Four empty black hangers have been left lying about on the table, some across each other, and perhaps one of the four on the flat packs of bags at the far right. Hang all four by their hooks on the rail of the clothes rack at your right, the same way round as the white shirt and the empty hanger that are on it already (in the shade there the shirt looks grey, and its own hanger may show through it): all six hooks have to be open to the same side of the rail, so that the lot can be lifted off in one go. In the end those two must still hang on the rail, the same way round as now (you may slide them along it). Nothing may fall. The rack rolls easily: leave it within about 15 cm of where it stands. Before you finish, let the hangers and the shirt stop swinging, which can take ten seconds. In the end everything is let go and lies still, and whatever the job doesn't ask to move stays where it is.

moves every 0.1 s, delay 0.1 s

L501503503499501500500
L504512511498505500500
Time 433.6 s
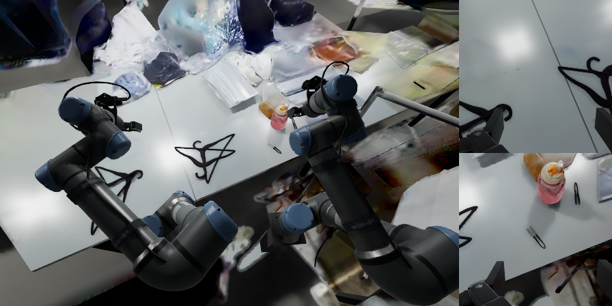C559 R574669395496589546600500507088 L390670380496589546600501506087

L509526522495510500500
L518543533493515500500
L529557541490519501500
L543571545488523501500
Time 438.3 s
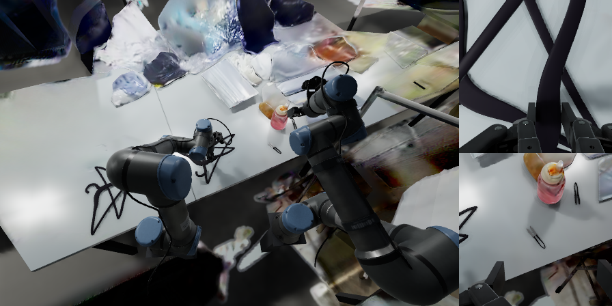C559 R574669395496589546600500507088 L466764397500600497565498424027

L508478504494478500490
L509478504494479500490
L510479505493479500490
L510480505493479501490
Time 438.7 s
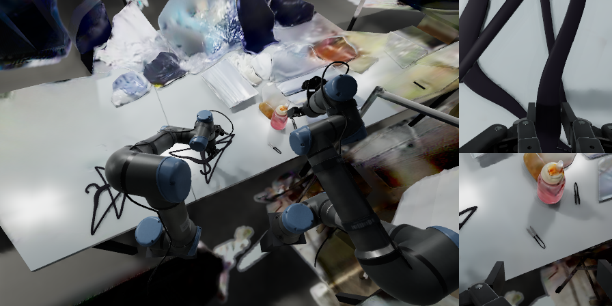C559 R574669395496589546600500507088 L469756398501599489583493444027

L511481506493478501490
L511482506493478501490
L512482506493479501490
L512482506493479501490
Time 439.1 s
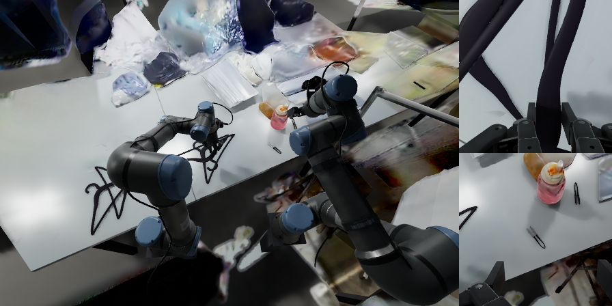C559 R574669395496589546600500507088 L473749400505598481595490469027

L512482506494479501490
L512482505494478500490
L511482506493478500490
L511481506493478500490
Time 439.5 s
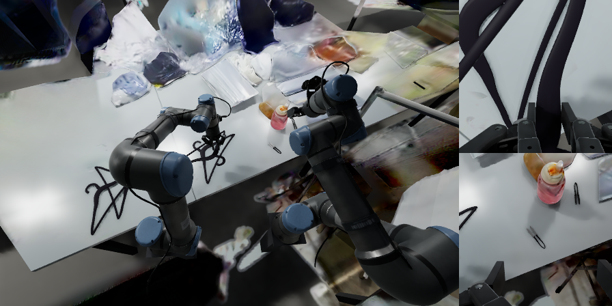C559 R574669395496589546600500507088 L477742402510596475599489497027

L511482507493478501490
L511482506493478501490
L511482507493478501490
L511481506493479501490
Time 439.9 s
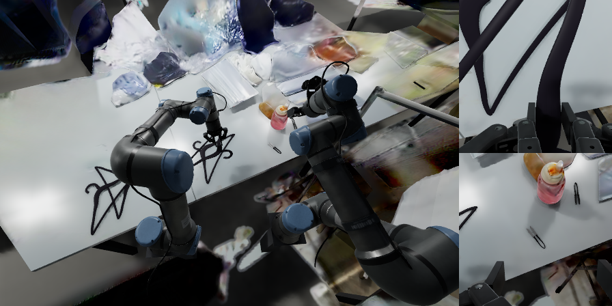C559 R574669395496589546600500507088 L482736405517594470596490525027

L511481506493479501490
L511482506493479500490
L511482507493478500490
L511482507493478501490
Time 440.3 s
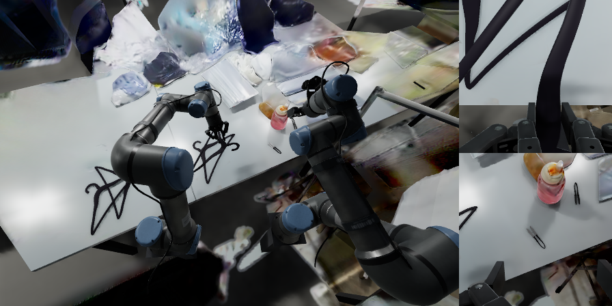C559 R574669395496589546600500507088 L486729407525591468586494551027

L511481507493478501490
L511482506494478501490
L511482506494478500490
L512480506494478501490
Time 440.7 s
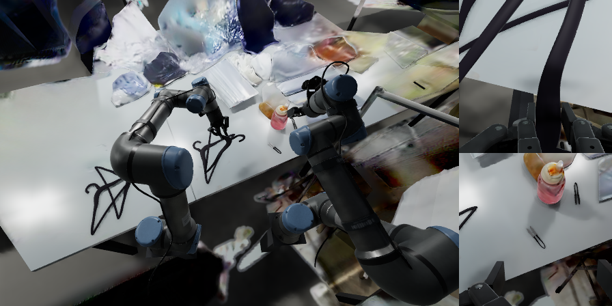C559 R574669395496589546600500507088 L490723409533589468569501573027

L512479507493479500490
L511479507493479501490
L511480507493479500490
L511480506494478501490
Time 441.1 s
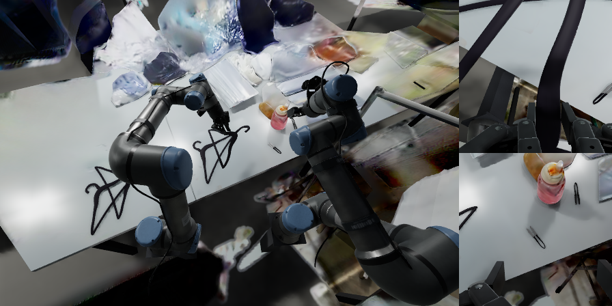C559 R574669395496589546600500507088 L494716411541586470547508588027

L511480507494478500490
L511480507494478501490
L511481506493478501490
L511480506493478501490
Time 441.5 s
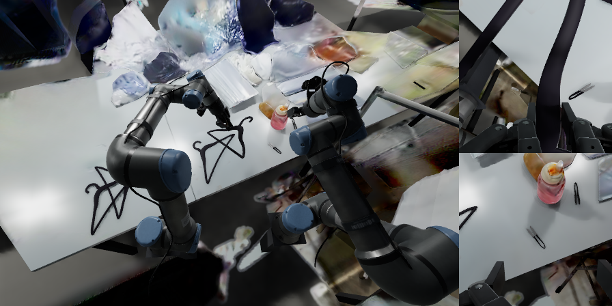C559 R574669395496589546600500507088 L498709414548584475520517596027

L510483505495483500490
L507487504497488500490
L504493502499494500490
L502496500
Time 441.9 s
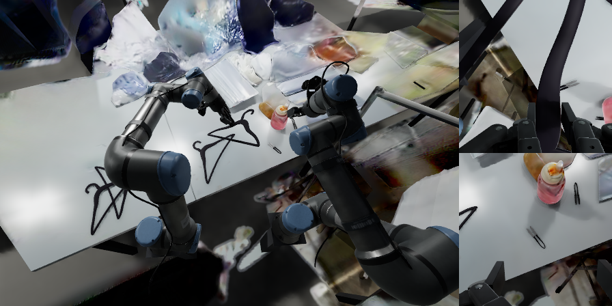C559 R574669395496589546600500507088 L501704416553583480501523597027

hold
hold
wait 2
R495502502500501502500
R483509507500502508500
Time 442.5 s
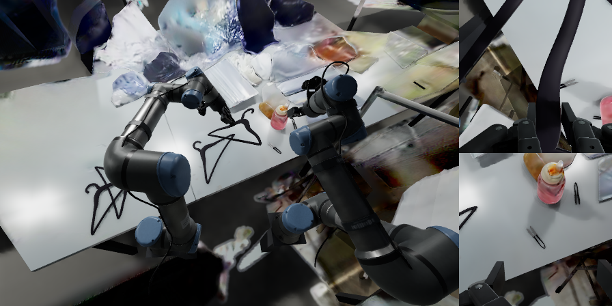C559 R574669395496589546600501507088 L502704416553583481499523597027

R465518514499504517500
R449525519498505525500
R437528520496506531500
R431529517494506535500
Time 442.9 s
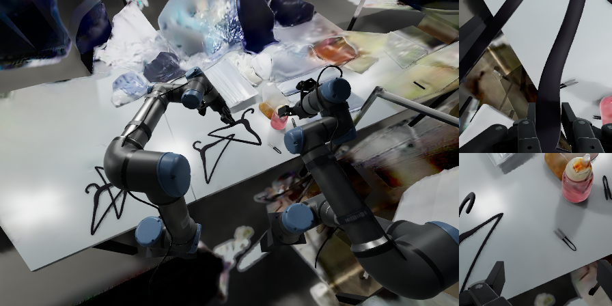C559 R560675399478587545597523502088 L502704416553583481499523597027

R430526512492506536500
R434522504490504536500
R441517496489502534500
R451513490489500531500
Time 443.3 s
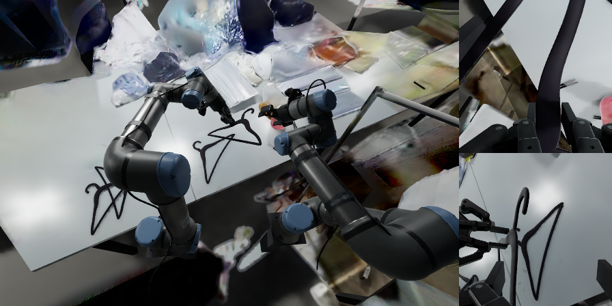C559 R535684402444574538577563491088 L502704416553583481499523597027

R462508487490499526500
R473505486491499519500
R485503490494499512500
R494501495497500505500
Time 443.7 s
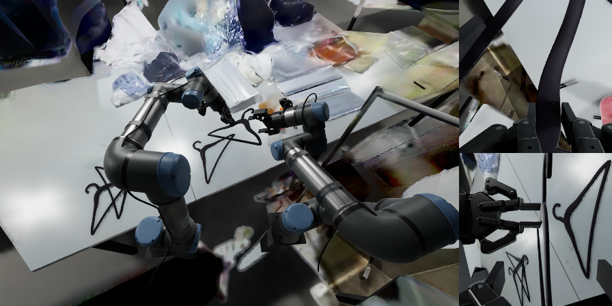C559 R522686397424558529555581482088 L502704416553583481499523597027

hold
hold
hold
hold
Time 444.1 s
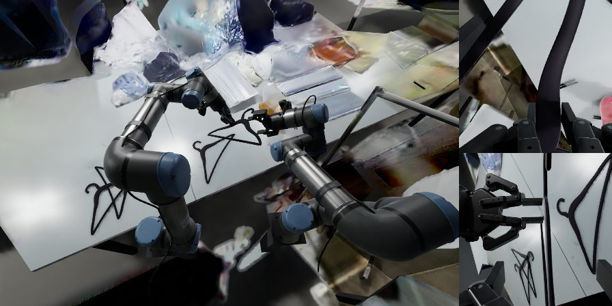C559 R521687397422556528553583481088 L502704416553583481499523597027

R498502501500500500460
R496503502500500500460
R494504502500500500460
R495504502500500500460
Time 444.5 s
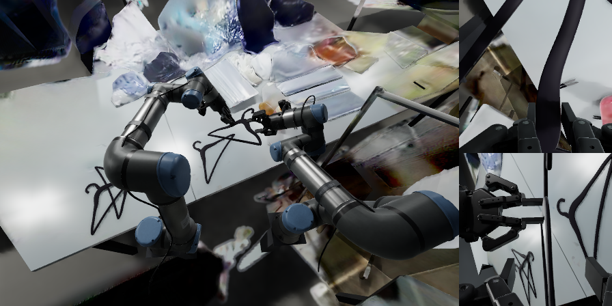C559 R520687397422556528553583481062 L502704416553583481499523597027

R496504501500500500467
R497504501500500500477
R496503501500500500492
R497503501
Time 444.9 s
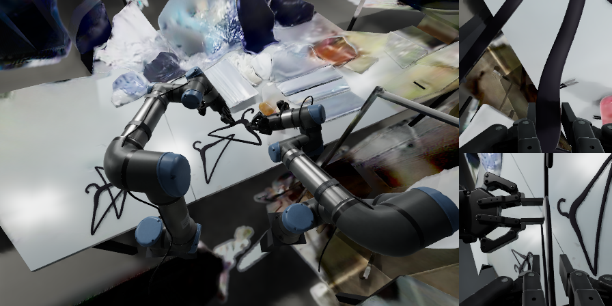C559 R519688397422556528553583481022 L502704416553583481499523597027

R497502501
R498503501
R497502501
R498502501
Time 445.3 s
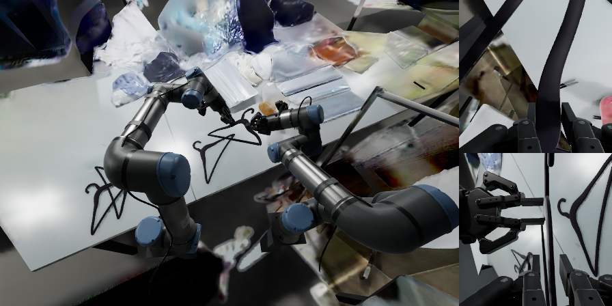C559 R518689398422556528553583481021 L502704416553583481499523597027

R498502501
R498502501
R498503501
R498502501
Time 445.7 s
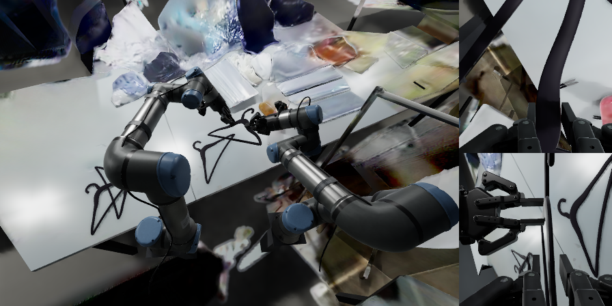C559 R517689398422556528553583481021 L502704416553583481499523597027

R498502501
R497502501
R498502501500500500479
R498502501500500500479
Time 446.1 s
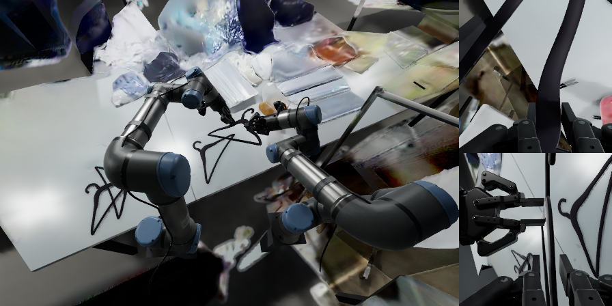C559 R516690398422556528553583481020 L502704416553583481499523597027

R499501500500500500481
R499501500500500500494
R500501500500500500494
R500501500500500500494
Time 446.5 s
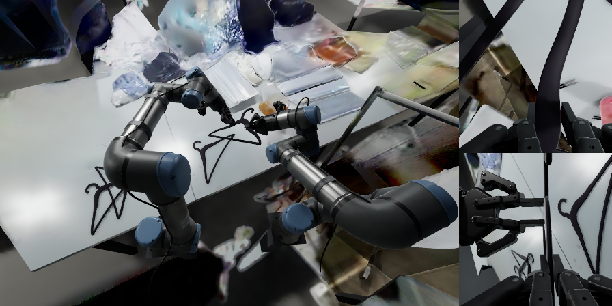C559 R516690399422556528553583481007 L502704416553583481499523597027

L500500500500500500520
L500500500500500500520
L500500500500500500520
L500500500500500500515
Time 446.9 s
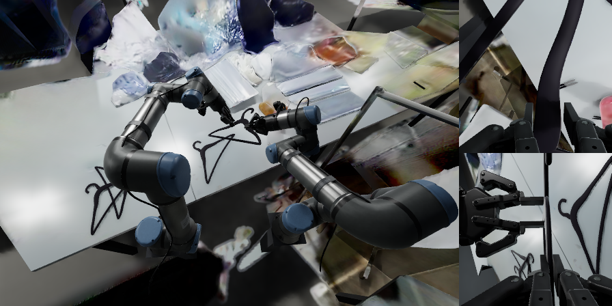C559 R516690399422556528553583481007 L502704416553583481499523597038

hold
hold
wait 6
L497493501
L495486502
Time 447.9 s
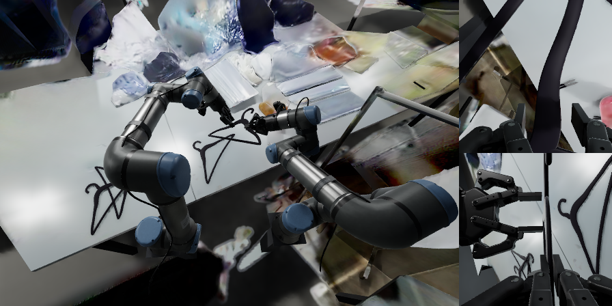C559 R516691399422556528553583481007 L502704415553583481499523597047

L489471505
L485463507
L478460501
L474463494
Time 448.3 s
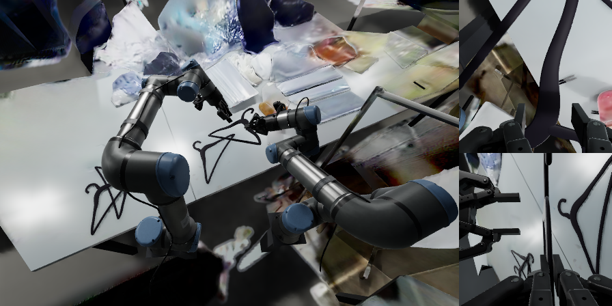C559 R516691399422556528553583481007 L498694417553583481499523597047

L471465489
L472464489
L472465488
L472465488
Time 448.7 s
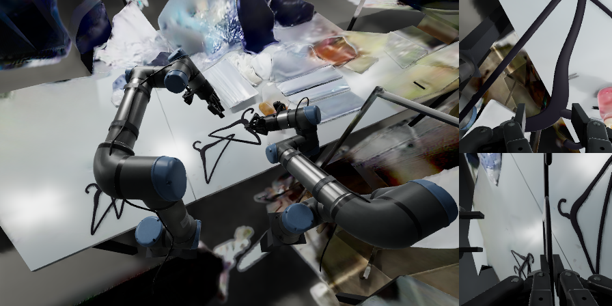C559 R516691399422556528553583481007 L488681412553583481499523597047

L471465489
L472465489
L477471491
L482478493
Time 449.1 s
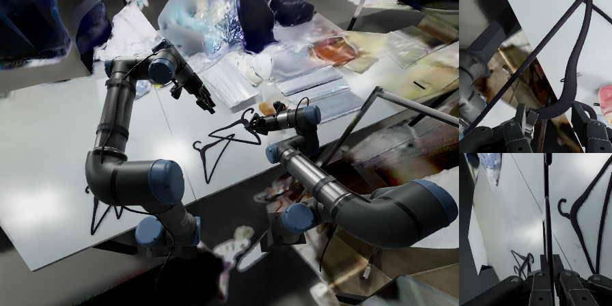C559 R516691399422556528553583481007 L479668408553583481499523597047

L490489497
L495495499
hold
hold
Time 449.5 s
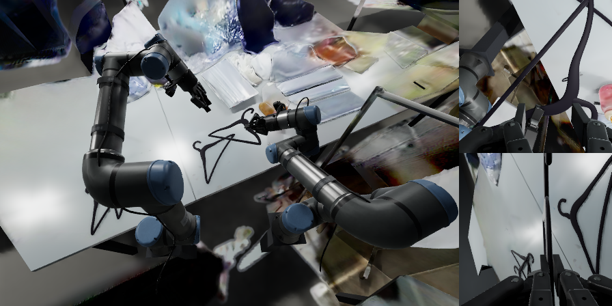C559 R516691399422556528553583481007 L475664406553583481499523597047

R503500501500500499494
R513502505502501496494
R528504511503503493494
R544506516505506489494
R558507517506507485494
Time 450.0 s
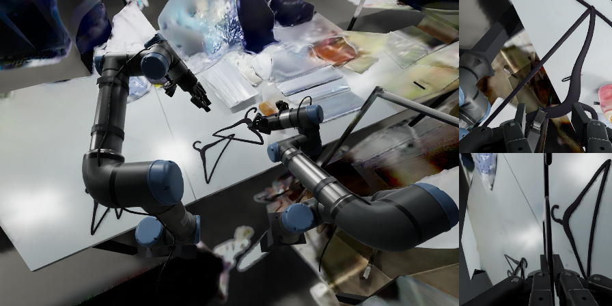C559 R522692401426560531557580482007 L475664406553583481499523597047

R572509514506507482494
R584509509505507479494
R594510501503507477494
R601509490501506474494
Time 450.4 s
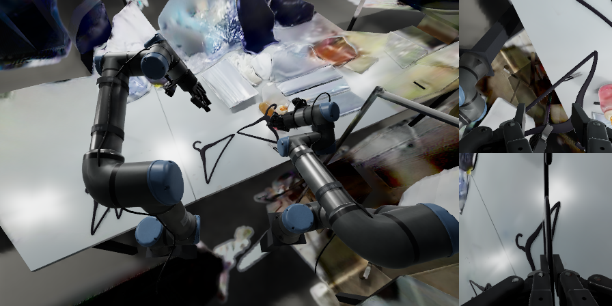C559 R548696406445572541573566481007 L475664406553583481499523597047

R605509476498504473494
R604507463495502473494
R601505450492501475494
R594502439490499477494
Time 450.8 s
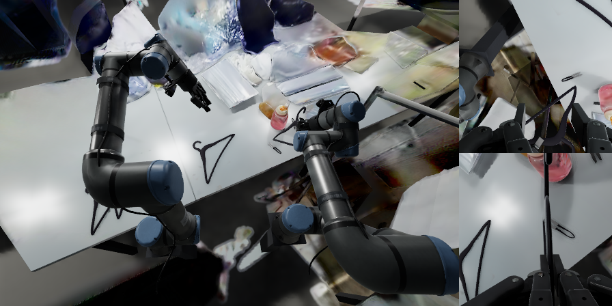C559 R586699398474587541589538477007 L475664406553583481499523597047

R586500430488498479494
R574497425486497481494
R562496423485496484494
R550494425485496487494
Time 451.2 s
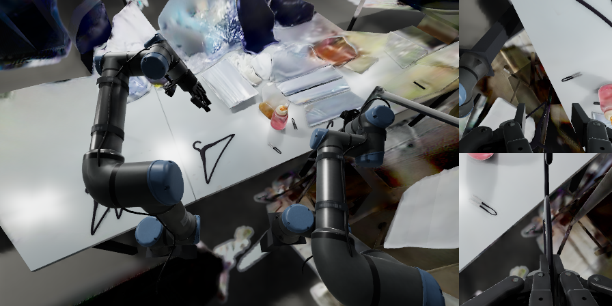C559 R617700373497596527597509476007 L475664406553583481499523597047

R538494432487496490494
R528493443489497493494
R518494457491497496494
R511495473494498498494
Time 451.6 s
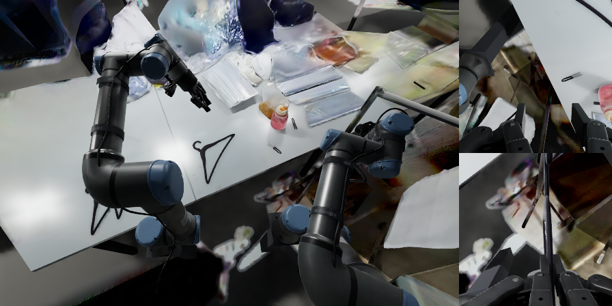C559 R631698350509599511598494480007 L475664406553583481499523597047

R504497488
R502499496
R500499499
hold
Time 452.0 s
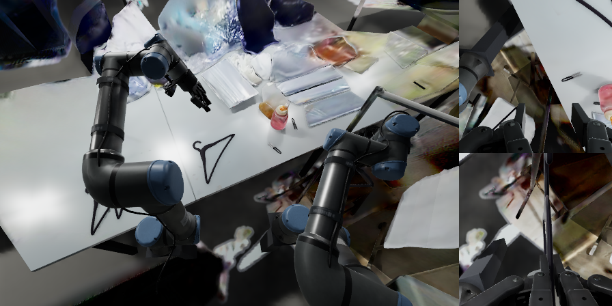C559 R633697346510599508598492482007 L475664406553583481499523597047

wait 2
R504496502502501500494
R515487509506505501494
R533474517511510501494
R554461522516514501494
R575452520520516499494
R594446511522518497494
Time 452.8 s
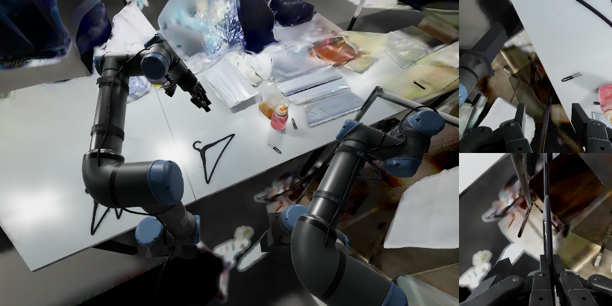C559 R646687352510597521595497469007 L475664406553583481499523597047

R608444497522518495494
R613445480521517492494
R610450466519515490494
R596458457516514489494
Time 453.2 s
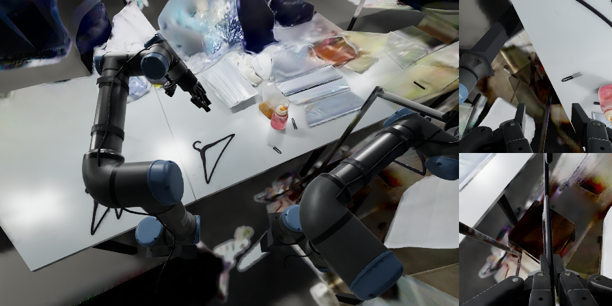C559 R685667351524587543586502448007 L475664406553583481499523597047

R575467458512511491494
R547479469507507494494
R521491485503502497494
R505498496
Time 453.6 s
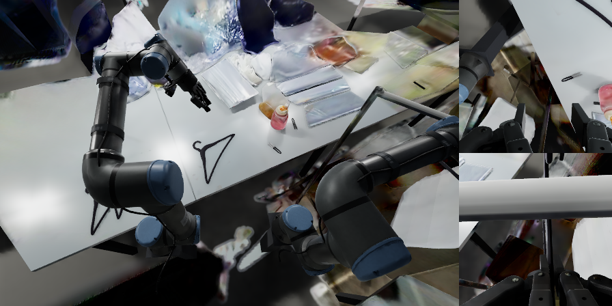C559 R710656338538577551579502438007 L475664406553583481499523597047

hold
hold
hold
R496495496501501499494
R492491491503501498494
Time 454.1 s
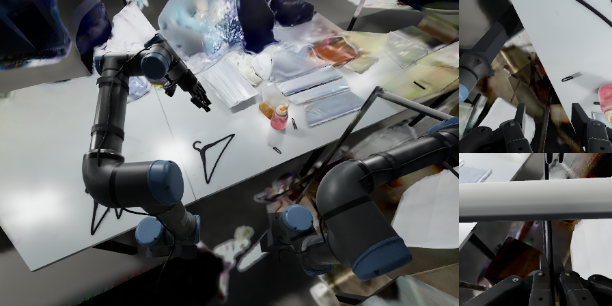C559 R710656338538577551579502439007 L475664406553583481499523597047

R490488489505501496494
R491488490505500496494
R493492492505500496494
R494496493504500496494
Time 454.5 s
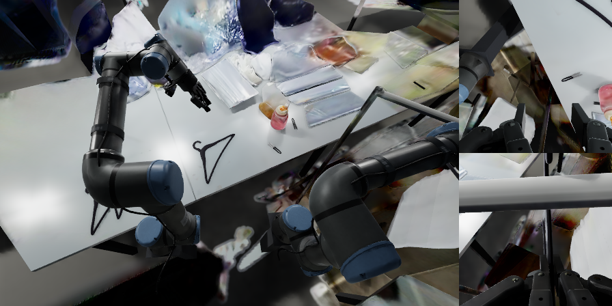C559 R707652334542572555578502438007 L475664406553583481499523597047

R495500493504500496494
R494499494504500496494
R495502494505500496494
R495504496506500495494
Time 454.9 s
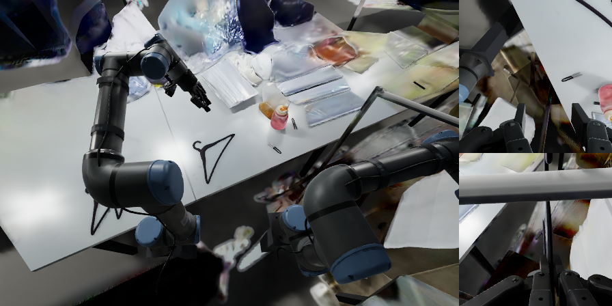C559 R705652332545567559579502438007 L475664406553583481499523597047

R497507496506500495494
R497506496506500495494
R497507496506500495494
R496507497506500495494
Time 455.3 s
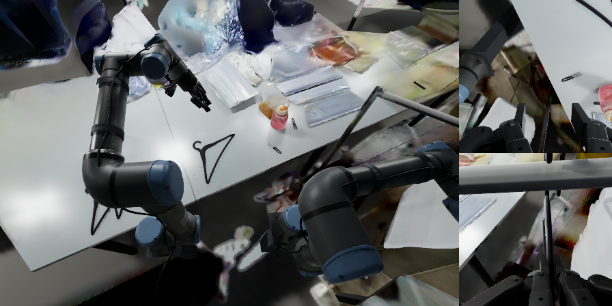C559 R704654330549560564579502438007 L475664406553583481499523597047

R498508499506500494494
R500508500506500494494
R501507500505500496494
R501507501504500497494
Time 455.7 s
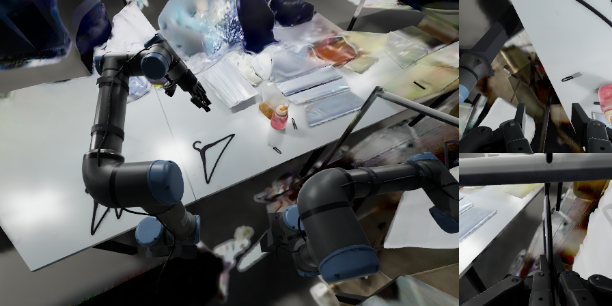C559 R704657330553551568579501438007 L475664406553583481499523597047

R501507501504500497494
R501507502504500496494
R501505501503500497494
R501504502503500498494
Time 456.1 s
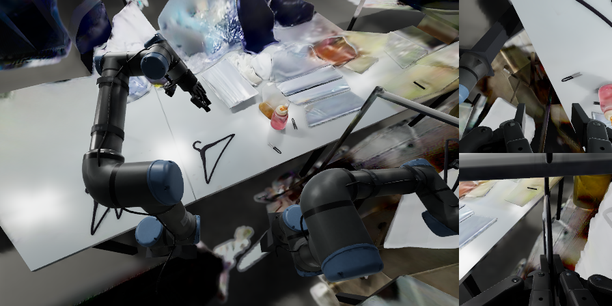C559 R704659330555545571579501438007 L475664406553583481499523597047

R502504502503500498494
R503505502503500498494
R503504502
R502504502502500499494
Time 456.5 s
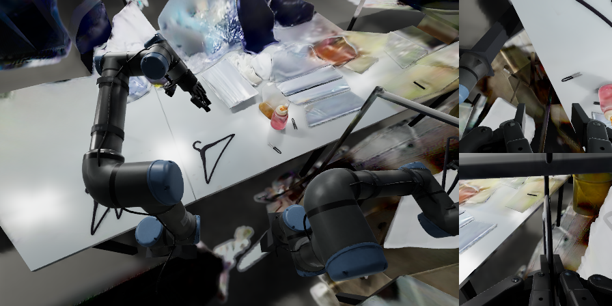C559 R705660331556541572579501439007 L475664406553583481499523597047

R501503502502500498494
R501503502
R501502502
R502502502501500499494
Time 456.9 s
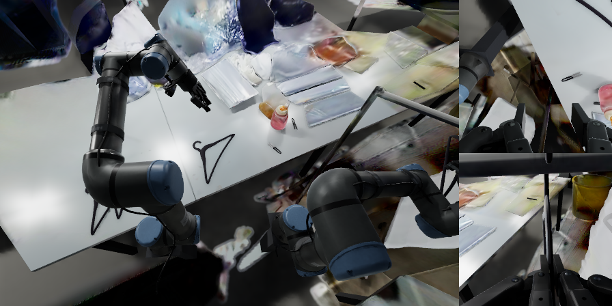C559 R705661331557539573579501438007 L475664406553583481499523597047

R502502502
R502503502502500499494
R501503502
R501503502502500499494
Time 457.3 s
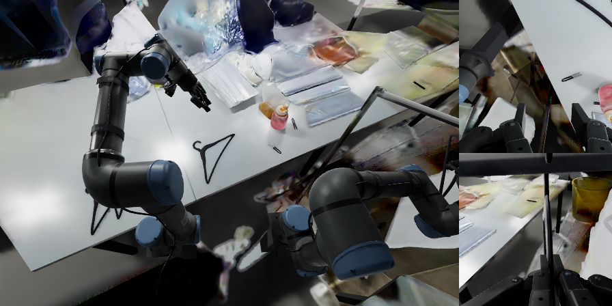C559 R706661332557537573579501438007 L475664406553583481499523597047

R501502502
R501502502502500499494
R502502502
R502503502502500499494
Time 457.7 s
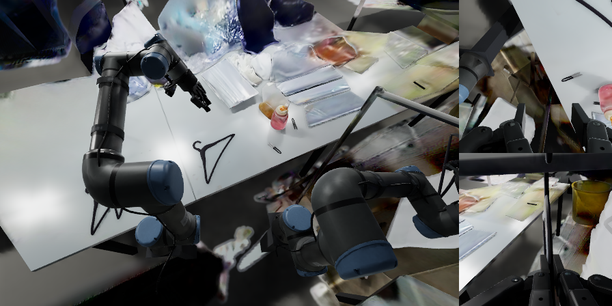C559 R706662333558535574579501438007 L475664406553583481499523597047

R501502502
R500502501
hold
hold
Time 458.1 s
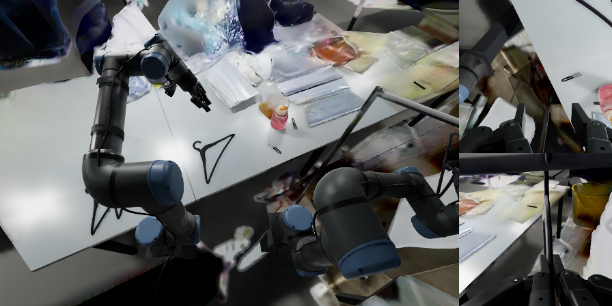C559 R706663333558533574579501438007 L475664406553583481499523597047

hold
R500500500500499499540
R500500500500500499540
R500500500500500500540
R500500500500500500540
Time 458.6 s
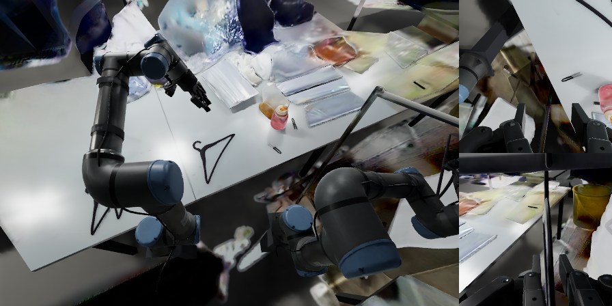C559 R706663333558533575579501439027 L475664406553583481499523597047

R500499501500499500527
R500499500500500499515
hold
hold
